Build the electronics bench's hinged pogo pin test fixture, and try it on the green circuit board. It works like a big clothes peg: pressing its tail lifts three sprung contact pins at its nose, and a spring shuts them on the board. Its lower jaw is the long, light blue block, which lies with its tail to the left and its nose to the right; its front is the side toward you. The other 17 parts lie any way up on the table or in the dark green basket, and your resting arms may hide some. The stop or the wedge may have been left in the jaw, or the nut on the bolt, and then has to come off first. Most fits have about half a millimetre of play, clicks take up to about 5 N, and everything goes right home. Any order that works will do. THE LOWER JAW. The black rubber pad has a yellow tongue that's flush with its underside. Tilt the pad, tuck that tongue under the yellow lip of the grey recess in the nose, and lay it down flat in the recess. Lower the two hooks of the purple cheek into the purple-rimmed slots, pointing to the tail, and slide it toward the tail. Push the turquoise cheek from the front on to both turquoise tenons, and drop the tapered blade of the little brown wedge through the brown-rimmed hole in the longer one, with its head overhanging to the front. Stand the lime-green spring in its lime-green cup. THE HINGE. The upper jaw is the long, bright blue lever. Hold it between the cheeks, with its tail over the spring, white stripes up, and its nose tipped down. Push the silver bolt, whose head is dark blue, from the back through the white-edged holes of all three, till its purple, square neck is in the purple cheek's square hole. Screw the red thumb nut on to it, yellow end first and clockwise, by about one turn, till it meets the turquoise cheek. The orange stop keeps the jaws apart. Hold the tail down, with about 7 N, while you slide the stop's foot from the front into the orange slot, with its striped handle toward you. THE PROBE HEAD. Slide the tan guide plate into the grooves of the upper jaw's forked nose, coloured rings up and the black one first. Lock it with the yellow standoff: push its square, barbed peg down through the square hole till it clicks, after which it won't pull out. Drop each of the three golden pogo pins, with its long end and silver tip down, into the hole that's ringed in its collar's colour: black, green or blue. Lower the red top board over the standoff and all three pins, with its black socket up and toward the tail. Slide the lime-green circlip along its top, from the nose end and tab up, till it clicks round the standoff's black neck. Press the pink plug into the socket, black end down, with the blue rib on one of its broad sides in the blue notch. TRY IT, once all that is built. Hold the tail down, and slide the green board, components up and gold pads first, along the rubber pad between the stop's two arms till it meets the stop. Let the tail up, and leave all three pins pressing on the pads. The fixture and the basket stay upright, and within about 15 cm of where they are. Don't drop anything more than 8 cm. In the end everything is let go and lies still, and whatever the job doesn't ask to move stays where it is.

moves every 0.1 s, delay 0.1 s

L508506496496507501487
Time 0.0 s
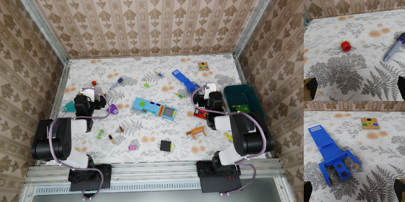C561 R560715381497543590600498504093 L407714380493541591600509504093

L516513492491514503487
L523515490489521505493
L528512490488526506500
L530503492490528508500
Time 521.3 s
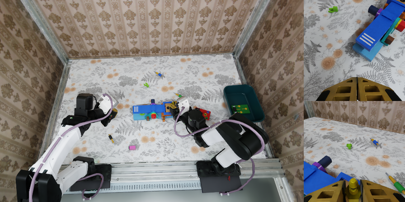C561 R515708361449522583585500553018 L445701347554567551569500428000

R500488500503501503490
R499486500504501504490
R499485500504501504490
R499484500505501504490
R498483500505500504490
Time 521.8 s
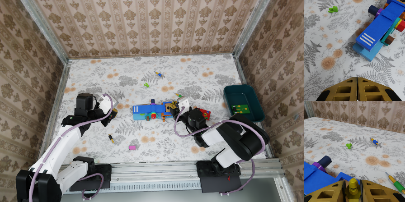C561 R515708361449522583585500552018 L445701347554567551569500428000

R498482500505500504490
R498483500505500504490
R498483500505500505490
R497483501506500505490
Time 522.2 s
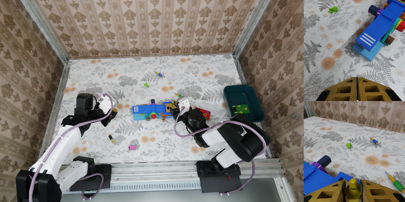C561 R516708361449522583585500552018 L445701347554567551569500428000

R497483501506500505490
R497483501506500505490
R497483500506500505490
R497483500506500505490
R497483500506500505490
R497483501506500505490
R497483501506500505490
R497483500506500505490
R497483500506500505490
R497483500506500505490
R497483501506500505490
R497483500506500505490
R498482501507501505490
R498482502508501506490
R497487500507501505490
R496491499506500504490
R496491499506500504490
R496489499506500504490
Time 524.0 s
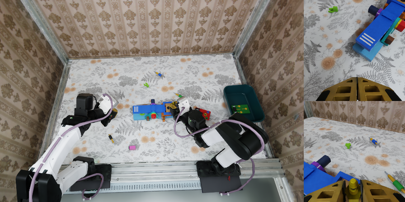C561 R516708361450521584586500552018 L445701347554567551569500428000

R497490499505500504490
R497490500505500504490
R497490499505499504490
R497490499505499504490
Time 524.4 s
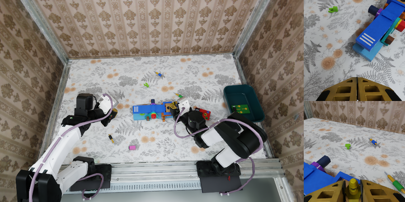C561 R516708361450520584586500551018 L445701347554567551569500428000

R496491499504499504490
R495491499504499504490
R495491499504499504490
R494491500504499504490
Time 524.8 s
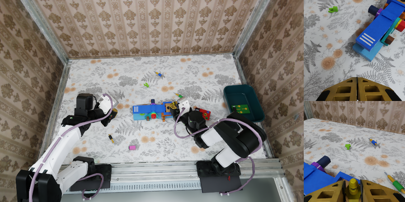C561 R516708361450520584586500551018 L445701347554567551569500428000

R495491501504499504490
R495491501504499504490
R497492502504499503490
R498492502504500503490
